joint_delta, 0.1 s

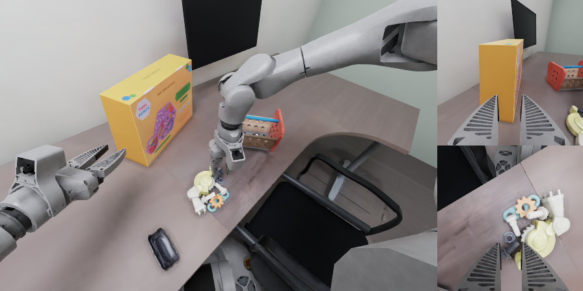R joints 58 -40 -130 -114 -13 22 55, 402 -117 68, 0 1 -100, -9 100 1, 42. L joints 115 35 -31 -155 -42 22 -2, 417 211 216, 87 -34 -35, -37 -93 0, 46. Base. Head -12 48. Camera 48 11 625, 65 -19 -74, -19 -98 9

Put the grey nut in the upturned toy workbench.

R475510495514478489485501 L500500500500500500500502 B500500500 E500499
